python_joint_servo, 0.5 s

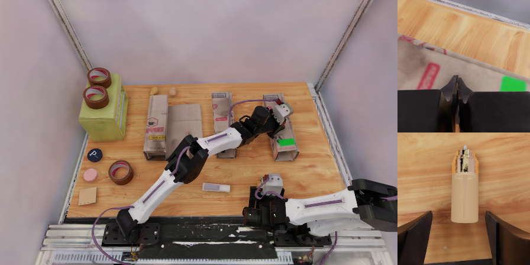R joints 83 68 19 -36 55 83, 132 -180 28, 81 -4 -58, -5 -100 0, 67. L joints -53 151 127 8 14 5, 408 -289 113, 38 -89 -27, -92 -39 0, 0. Camera -177 42 951, 55 2 -83, 1 -100 -2
right.servo_j([1.452, 1.180, 0.331, -0.632, 0.952, 1.455])
right.gripper.move(0.067)
left.servo_j([-0.922, 2.636, 2.219, 0.138, 0.242, 0.084])
left.gripper.move(0.000)

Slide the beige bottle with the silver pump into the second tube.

right.servo_j([1.422, 1.187, 0.282, -0.550, 0.937, 1.415])
right.gripper.move(0.013)
left.servo_j([-0.923, 2.646, 2.213, 0.110, 0.240, 0.083])
